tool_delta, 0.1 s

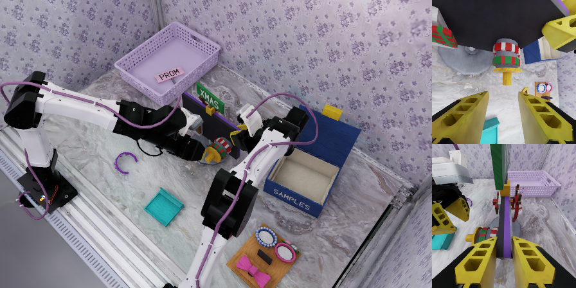R 57 881 645, -66 47 58, 66 0 75, 19. L -62 917 596, 65 76 11, 66 -48 -58, 42. Camera 1057, 0 82 57, 100 1 0

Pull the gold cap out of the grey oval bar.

R500500500500500500499 L499504501499499499499
